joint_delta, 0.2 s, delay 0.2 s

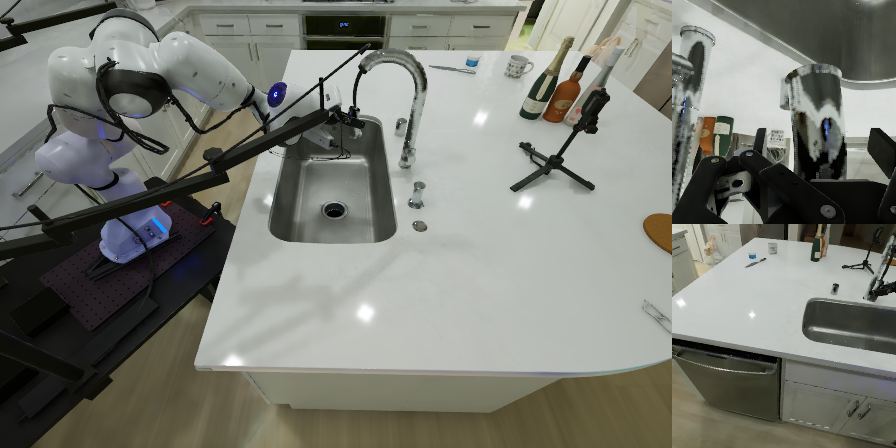R joints -83 34 46 -118 -25 197 -17, 630 -433 151, 81 -25 -53, 24 97 -9, 84. Camera -209 -915 705, 55 37 -75, 56 -83 0

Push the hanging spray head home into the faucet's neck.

R500500500501500500500496
